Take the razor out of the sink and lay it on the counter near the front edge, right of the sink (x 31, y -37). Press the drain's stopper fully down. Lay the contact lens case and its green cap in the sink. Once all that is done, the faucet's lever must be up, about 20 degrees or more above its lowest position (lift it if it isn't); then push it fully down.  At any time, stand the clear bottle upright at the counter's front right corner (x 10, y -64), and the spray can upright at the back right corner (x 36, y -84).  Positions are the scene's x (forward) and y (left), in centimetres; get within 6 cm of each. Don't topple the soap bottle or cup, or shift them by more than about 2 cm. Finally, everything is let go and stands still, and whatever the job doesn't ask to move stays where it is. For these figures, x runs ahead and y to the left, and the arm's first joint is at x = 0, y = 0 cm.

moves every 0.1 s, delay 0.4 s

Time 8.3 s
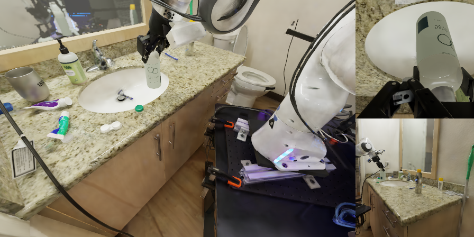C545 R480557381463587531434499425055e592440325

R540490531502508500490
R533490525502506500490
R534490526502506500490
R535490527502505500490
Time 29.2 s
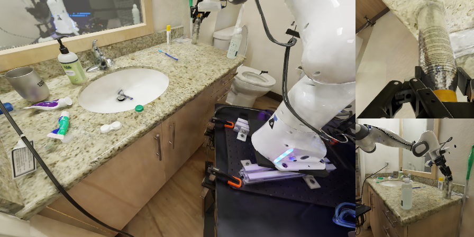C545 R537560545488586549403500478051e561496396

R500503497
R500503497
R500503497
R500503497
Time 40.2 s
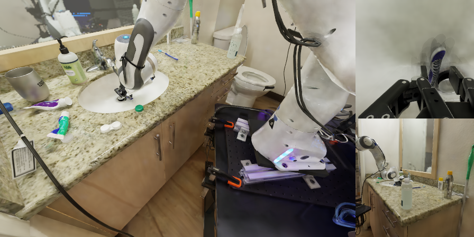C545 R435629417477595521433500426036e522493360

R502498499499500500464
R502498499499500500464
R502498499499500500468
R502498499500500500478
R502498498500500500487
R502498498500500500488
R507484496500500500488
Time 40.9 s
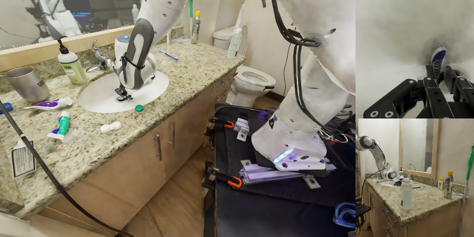C545 R435629417477595521433500426022e522493360

R511470493
R523452491
R535438490
R548432490
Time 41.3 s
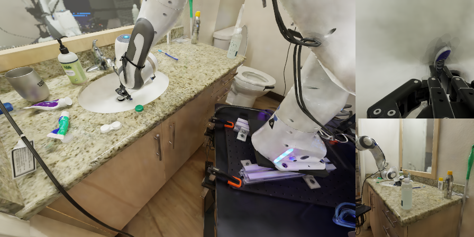C545 R435629417477595521433500426012e523492360

R558430491
R565432492
R567434492502498499490
R570440493502497499490
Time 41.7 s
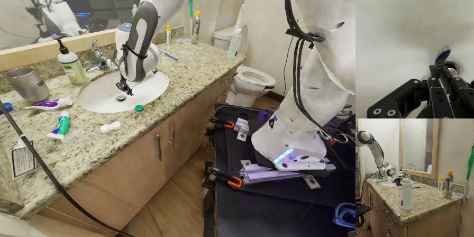C545 R440618415477595521432499427012e528482358

R572445494502497499490
R568457497502497499490
R562467501502498499490
R555475502
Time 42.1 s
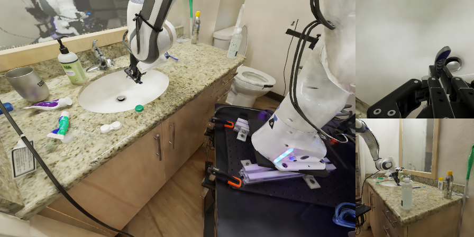C545 R453601415477595521431499427012e539465354

R539482502
R536486505502497500490
R536489507502497501490
R539490510502498502490
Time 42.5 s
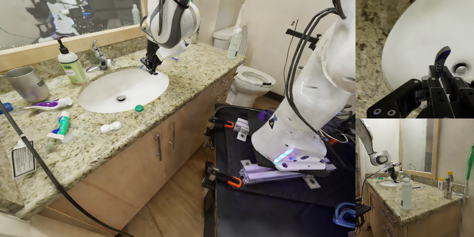C545 R475587414478595521432501427012e556451348

R531490511502498502490
R533490512502498502490
R533490512503498502490
R537490513503498502490
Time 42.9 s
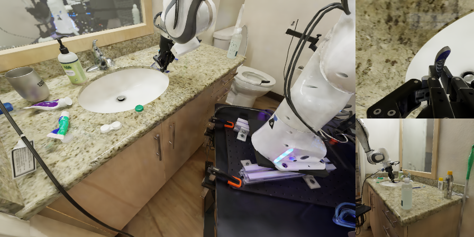C545 R487585414480596521432502427012e564447346

R530491512503499502490
R532490513503499502490
R533490514503499502490
R538490516503498502490
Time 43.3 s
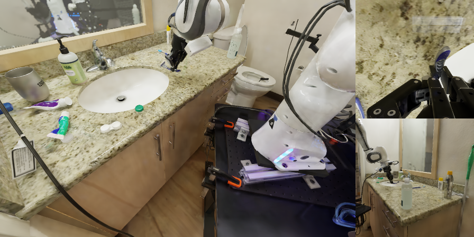C545 R499584416480596520432501426012e570445344

R530490515504498502490
R532492515504498502490
R533493516504499502490
R534495517504499501490
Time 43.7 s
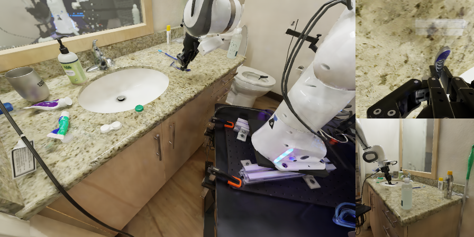C545 R513584418480596520432501427012e575444341

R532495518504499501490
R522500517504499501490
R512505515504499501490
R504508514504498500490
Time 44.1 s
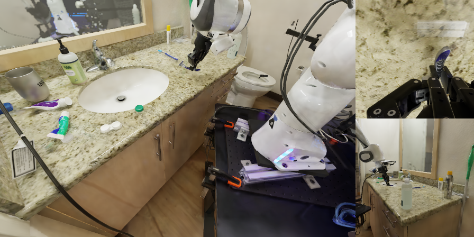C545 R523584419479596520432500426012e578443339

R500509514504498500490
R498511515504499499490
R497511516504499499490
R495509517504499499490
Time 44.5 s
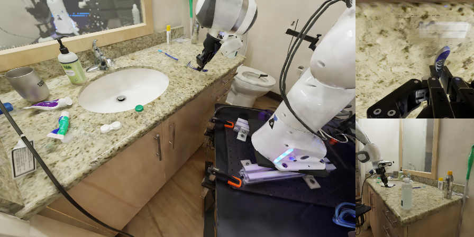C545 R532585421478595520432500426012e580442339

R493508518504499499490
R492507520504499499490
R491505520504499499490
R492505520504499499490
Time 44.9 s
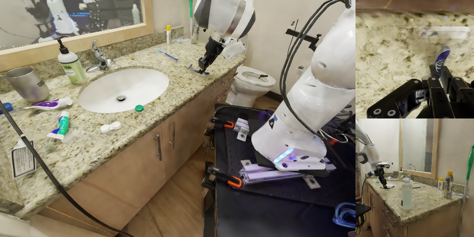C545 R535588419477595520433500426012e578443341

R492503520504500499490
R492502520503500499490
R493500520503500499490
R493500520503500499490
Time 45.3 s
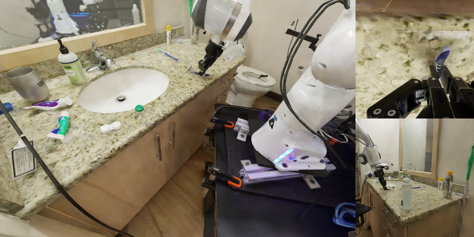C545 R535590419477595521433500426012e576443342

R493500519503500499490
R493500519503500499490
R494501517
R496502512
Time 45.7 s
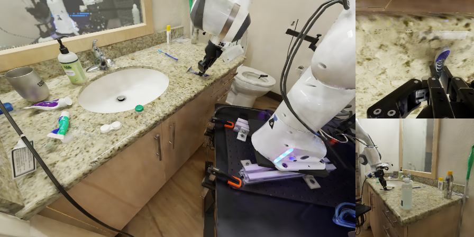C545 R534591419477595521433500426012e575444343

R499502507
R500501503
hold
R502499498
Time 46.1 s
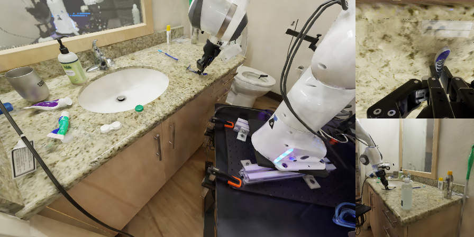C545 R533591423478595523433502426012e574444345

R502499497
R502499497
R501499497
R501499496
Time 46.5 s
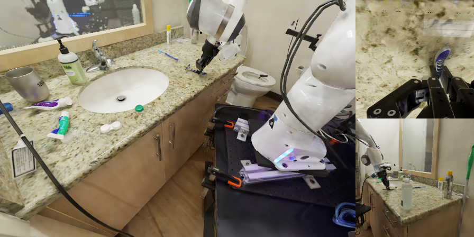C545 R532591425478595524434503425012e573445346

R501499496
R501499496
R501499496
R501499496500499501528
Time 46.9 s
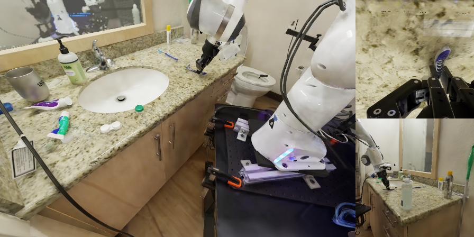C545 R532591425478595524433503426012e573445346

R501498496500499501528
R501498497500499501527
R499496499500499501517
R496481501501499501508
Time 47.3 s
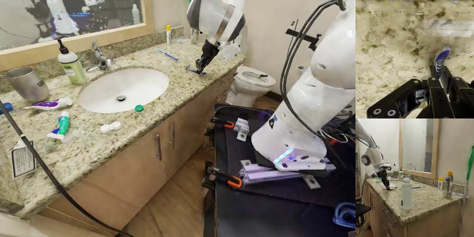C545 R532591425478595524433503426013e573445346

R494467501
R481465496501499503500
R469468489500500505500
R460474484500500505500
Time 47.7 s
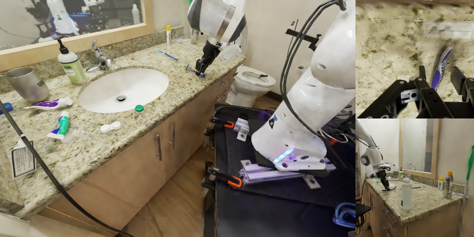C545 R533591424479595523433503426040e574445345

R454486484499499505500
R451496485499499505500
R450503487499499505500
R458505494500499504500
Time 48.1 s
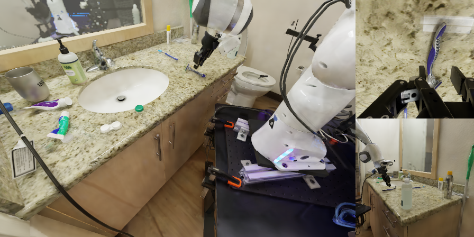C545 R528582425476594525434504425040e578443340

R457508499501498503500
R455511502502498502500
R450512501503498503500
R457512503503499502500
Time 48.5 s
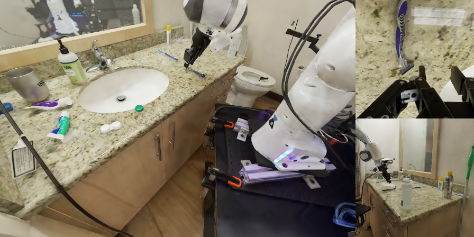C545 R515579418470592524435499424040e578442337

R455514502502499502500
R453514502502499502500
R448514501502499503500
R456513503502499502500
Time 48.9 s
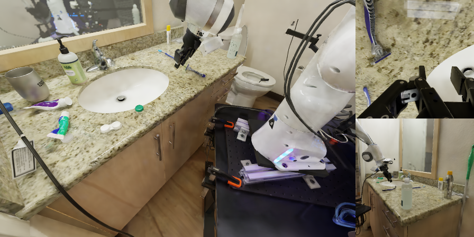C545 R504579415466591525437497422040e573443338

R455515502502499502500
R454516502502499502500
R448516501502499502500
R456515503
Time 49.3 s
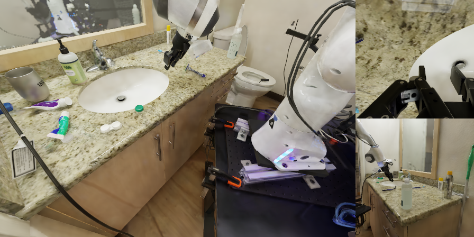C545 R494580413463589525438496421040e568445340

R455516503502500502500
R453517501
R447517499501501503500
R456517500e470522519
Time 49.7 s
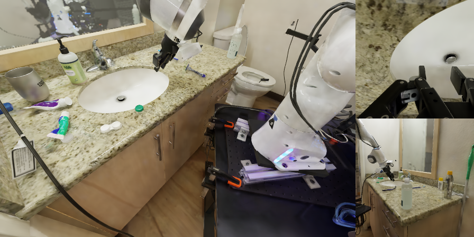C545 R481581410459588526441496420040e561448344

R455518500501502502500
R455518500501502502500
R455517499501502502500
R457517499500502502500
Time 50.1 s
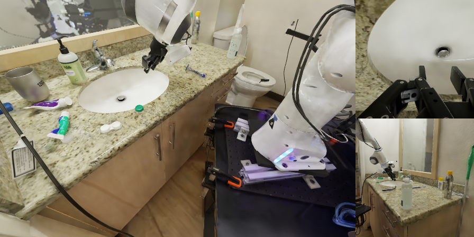C545 R469582409457586526443496418040e555451347

R467516502500503501500
R472515504501503501500
R476514505
R477513505e478516498
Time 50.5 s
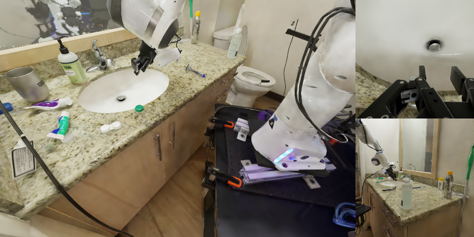C545 R460584407454585526444495417040e550455349

R480513505
R480513503
R481514501
R481514501e483514501
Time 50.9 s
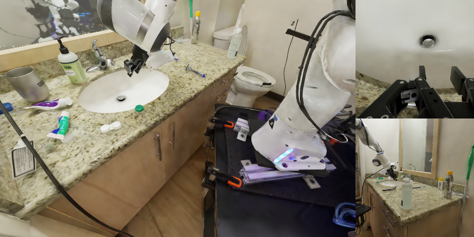C545 R452585405453584526444494417040e545458348

R482514502e485514503
R486514503
R492514503
R494513502
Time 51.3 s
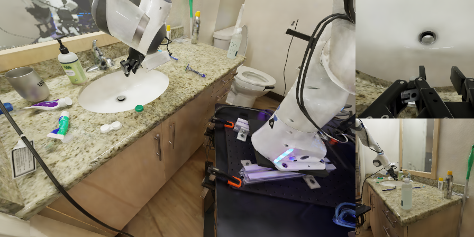C545 R449585405453584528443496418040e542459346

R494512502
R494512501
R494512501
R494511501
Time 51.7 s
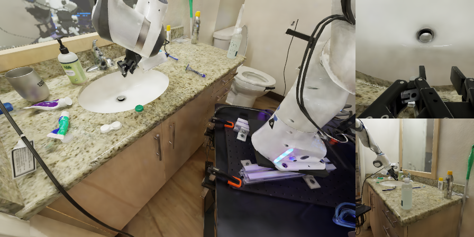C545 R446586405453584528443495418040e541460346

R495508502
R496504502
R497501502
R499498501
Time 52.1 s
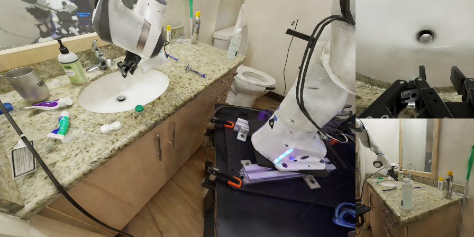C545 R446587405454584528442495418040e540461346

R500498500
R501498499
R501499498
R501499498
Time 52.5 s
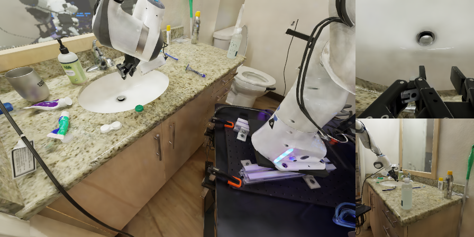C545 R445589406454584528442495419040e538463346

R501499498
R501499498
R502499499
R502499499
R496509502500499501460e498507513
R490520506500499501460e491517521
R484532512500500500464
R479541520502501500474
R476546521502501500484e472544527
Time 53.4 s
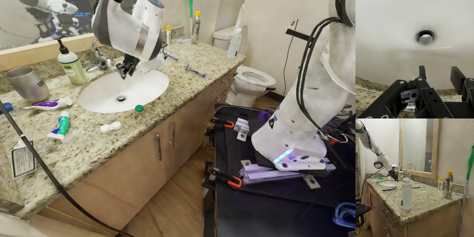C545 R444589406454584527442495419038e538463347

R474550521503501500495
R473550524503501500500
R473547524503502500500
R471546524503501500500
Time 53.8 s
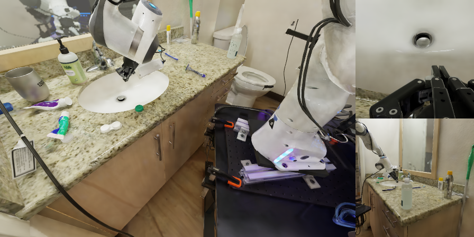C545 R441595406453585525443493418003e535468351

R470545523504501500500e474552508
R470543520503500500500e476550506
R477535516
R481533514
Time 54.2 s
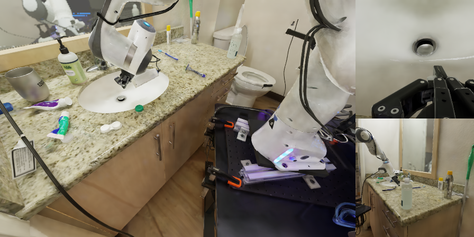C545 R435608410453585525443492418000e528479356

R483527513
R483522512
R485520510
R489515508
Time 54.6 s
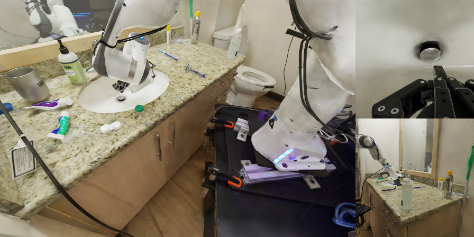C545 R429617414454585526444494417000e523489357

R492514507
R494513506
R495513505
R496513505
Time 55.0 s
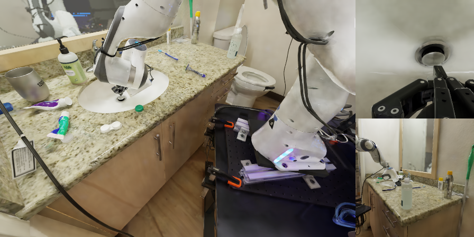C545 R425624417454585526443495418000e520496357

R497513504
R497513504
R497513504
R497513505
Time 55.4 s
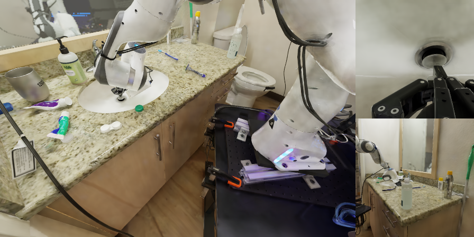C545 R424626417454585526443495418000e519499357

R497511505
R498510504
R499509504
R499508504
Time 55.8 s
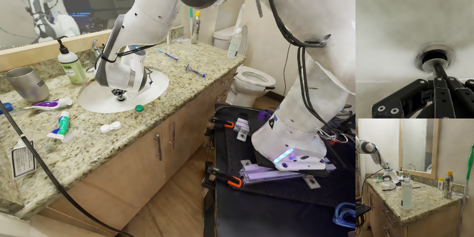C545 R424628417454585526444495418000e518501358

R499508504
R499508504
R499507503
R500505503
